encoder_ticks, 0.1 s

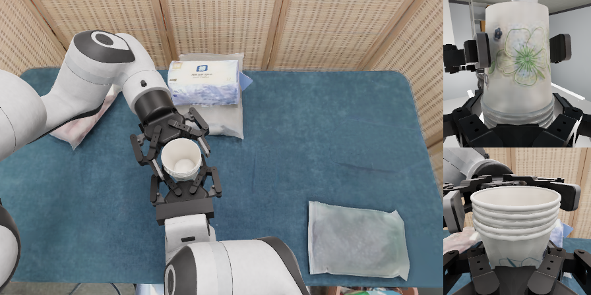R joints -8 -21 52 -151 -131 147 118, 441 61 289, 95 19 -24, 19 -98 -1, 57. L joints 17 34 -24 -94 -46 51 -92, 412 49 354, -85 -52 6, 52 -85 -1, 85. Camera 245 -20 862, 37 0 -93, 5 -100 1
1958,1805,2638,333,552,3725,3388,57,2241,2440,1779,984,1524,2626,999,85

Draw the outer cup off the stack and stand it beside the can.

1958,1805,2638,333,552,3725,3388,57,2241,2440,1779,984,1524,2626,999,70
